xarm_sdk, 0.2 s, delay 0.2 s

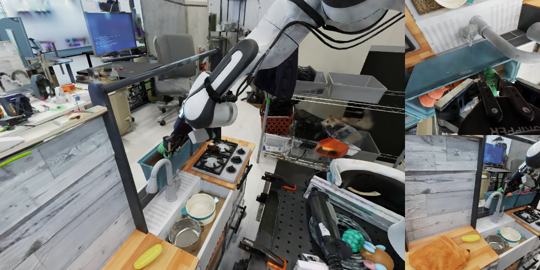R 724 -55 185, 43 22 -88, 13 94 30, 22. Camera 306 434 644, 41 -75 -52, -88 -48 0
arm.set_servo_cartesian([724.0, -54.9, 184.6, 160.9, 21.9, 164.7])
arm.set_gripper_position(205)

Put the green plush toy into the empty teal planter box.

arm.set_servo_cartesian([743.8, -58.3, 187.5, 160.4, 23.2, 162.9])
arm.set_gripper_position(0)
